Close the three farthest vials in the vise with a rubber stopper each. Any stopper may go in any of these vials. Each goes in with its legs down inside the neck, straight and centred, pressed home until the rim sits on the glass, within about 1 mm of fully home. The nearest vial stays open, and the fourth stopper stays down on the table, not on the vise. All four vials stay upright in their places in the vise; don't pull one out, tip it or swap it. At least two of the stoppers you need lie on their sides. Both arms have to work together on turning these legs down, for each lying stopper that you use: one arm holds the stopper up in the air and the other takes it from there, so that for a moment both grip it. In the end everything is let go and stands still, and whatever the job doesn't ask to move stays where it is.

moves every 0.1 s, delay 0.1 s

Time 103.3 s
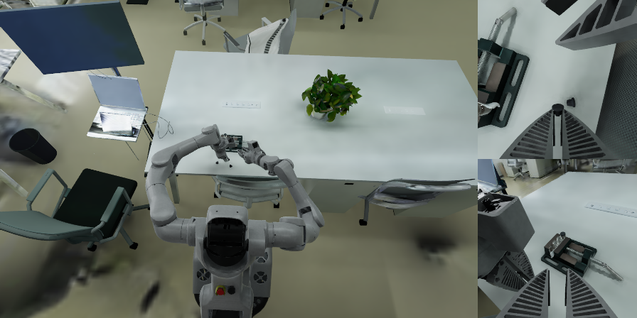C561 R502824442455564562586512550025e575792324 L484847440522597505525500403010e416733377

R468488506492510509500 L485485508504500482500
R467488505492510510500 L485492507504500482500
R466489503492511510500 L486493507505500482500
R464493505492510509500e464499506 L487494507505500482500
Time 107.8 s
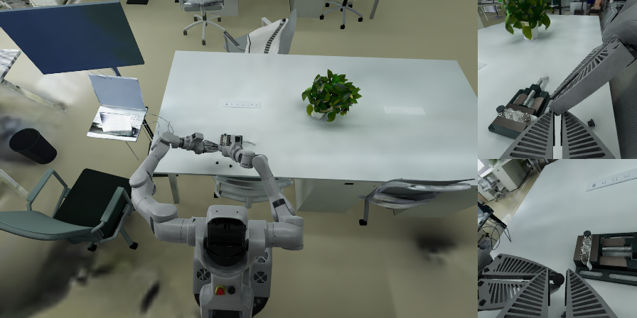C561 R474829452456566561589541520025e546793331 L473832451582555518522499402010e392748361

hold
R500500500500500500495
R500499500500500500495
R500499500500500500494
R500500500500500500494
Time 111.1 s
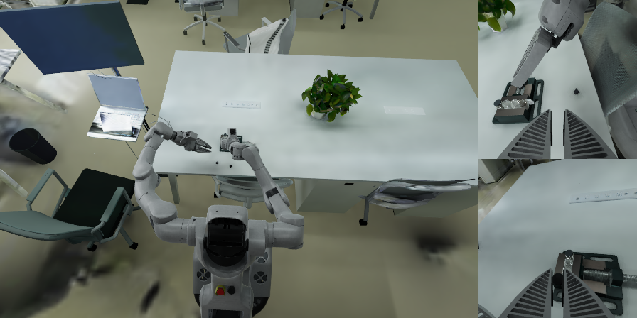C561 R479832467476572566597518515015e537785342 L459830446572569502492511401018e399740368

R496503527503502491500 L496499498505510506500e521485517
R500510532503503488500 L494499498505512507500
R500505528503503491500 L496490507506509505500
R498511517502502495500 L497493504506511506500
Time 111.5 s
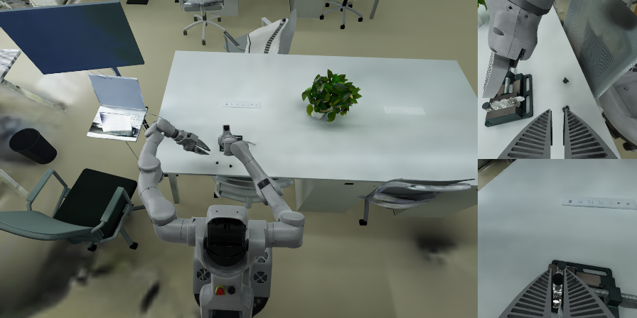C561 R479837478489573568599503512015e529777349 L456832444565576496477516404018e407735374

R499522510502501497500 L494499498506514508500
R500517506 L498496500504510505500
R501505504 L498497500503511505500
R500498503 L493500497504514508500e520494508
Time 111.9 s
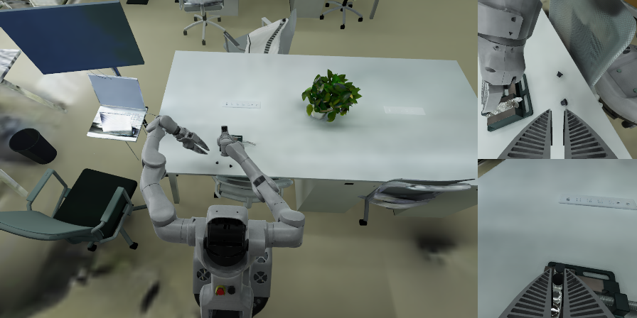C561 R478843481493572569599499511015e525773351 L454832443557582493462519410018e414732377

R500498502 L494499498506517508500
R500498502 L495497500506517508500
R500498502 L492501496505517510500
R500499502 L492502496505517510500
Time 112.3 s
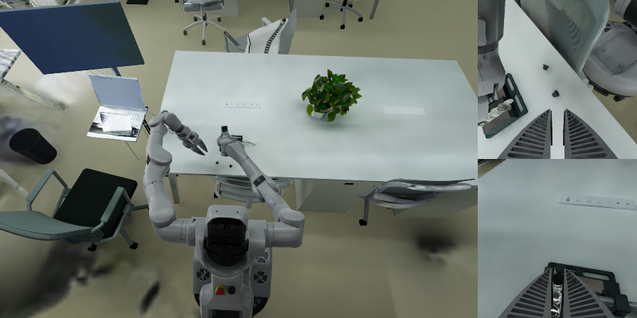C561 R478843481493572569599499511015e525773351 L450833441542590490439520424018e421729379

L492502496505517510500
L493501496505516509500e502488501
L497500498503509505500e491487499
L497499498504508504500
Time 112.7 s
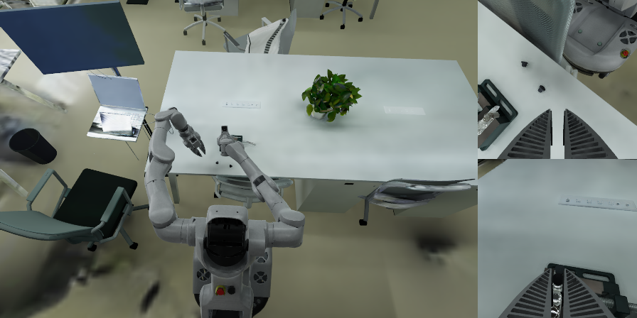C561 R478843481493572569599499511015e525773351 L447834439529595489423516439018e422725380

L493501498504509506500
L493497498504509506500e493479498
L495499499504509506500
L496496501504509505500
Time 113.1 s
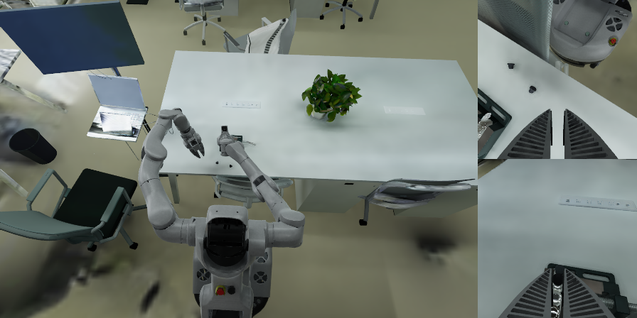C561 R478843481493572569599499511015e525773351 L444835438519598491414513450018e417718379

Re505499503 L496498500504508505500
Re505499503 L495501498503507505500
R506499503 L498499500502503502500
hold
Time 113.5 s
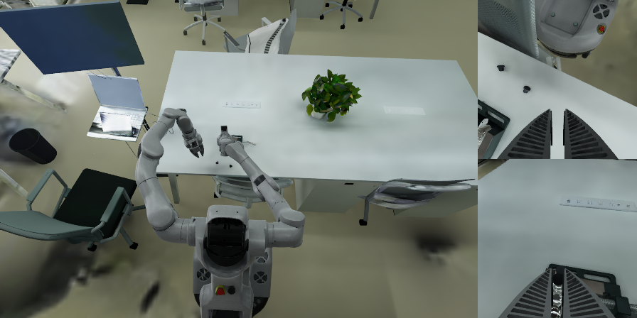C561 R478843482493572569599499511015e526773351 L443835438514599494410510459018e416713378

R500501498 L498501500
L498502499
R498501498 L498501499
hold
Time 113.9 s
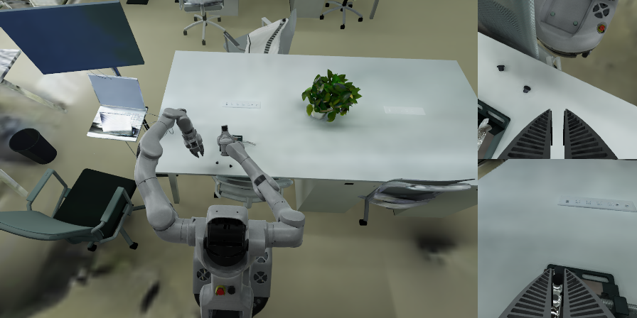C561 R479843482493572569599499511015e526773352 L443835438514599494410510459018e415713378

hold
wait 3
R500500501
R500501502
R500501502
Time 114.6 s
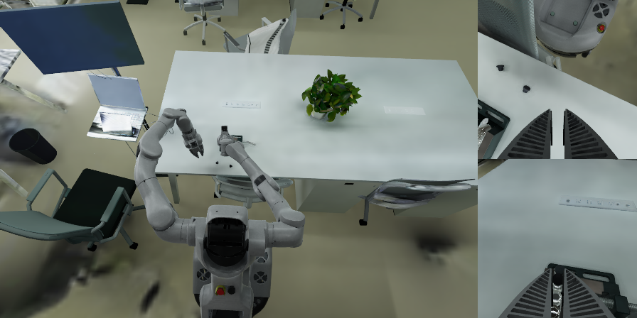C561 R479843482493572569599499511015e526773352 L442835438513599494410510459018e415712378

hold
R498500500
R498500499
hold
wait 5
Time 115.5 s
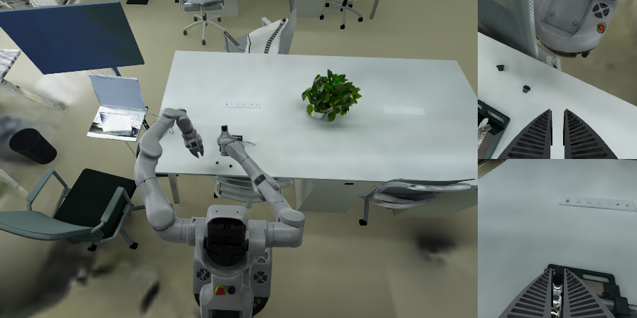C561 R478843482493572569599499511015e526773352 L442835438513599494410510459018e415712378

hold
R500502500
R500504500
R500505500
R501505500
R501503500
R501502500
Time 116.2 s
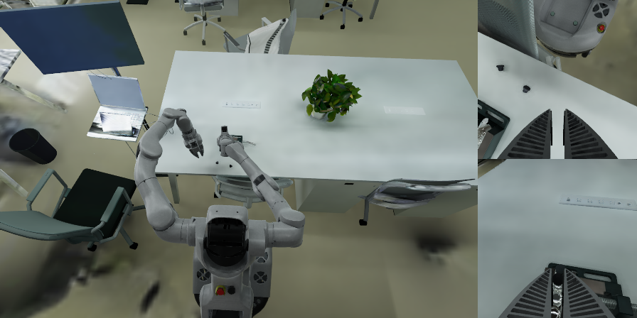C561 R478844482493572569599499511015e526773352 L442835438513599494410510459018e415712378

R501502500
R501502500
R501502500
R501502500
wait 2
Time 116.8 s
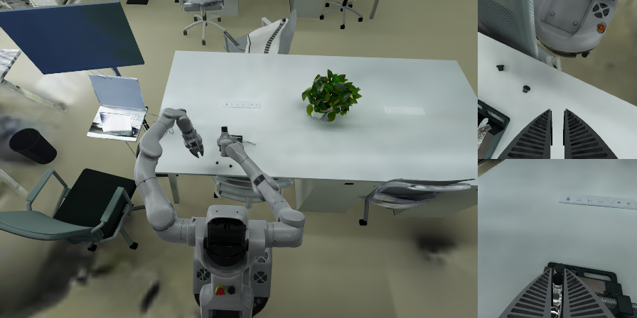C561 R478845482493572569599499511015e526773352 L442835438513599494410510459018e415712378

hold
R500501500
R500503500
R500504500
R501504500
R500503500
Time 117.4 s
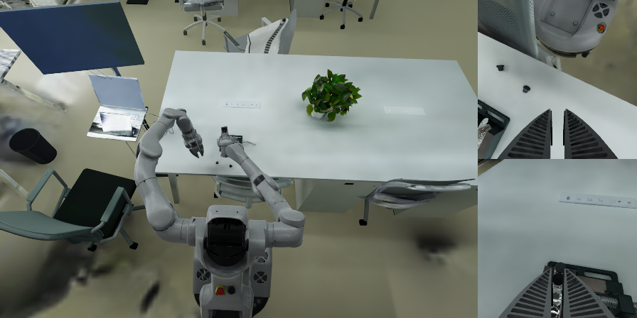C561 R478846482493572569599499511015e526773351 L442835438513599494410510459018e415712378

R500501501
hold
hold
hold
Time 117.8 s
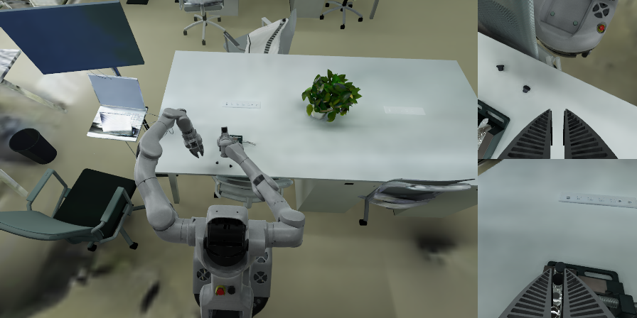C561 R478847482493572569599499511015e525773351 L442835438513599494410510459018e415712378

R501500500499500500514
R501500500499500500510
R500499499500500500505
hold
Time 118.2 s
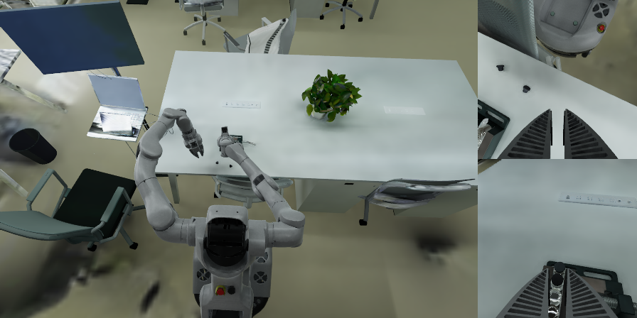C561 R478846482493572569599499511025e526773352 L442835438513599494410510459018e415712378

R502487496 Le506501502
R504474493 Le506500502
R510476487501496500500 L519500503
R517485480501492500500 L531505500
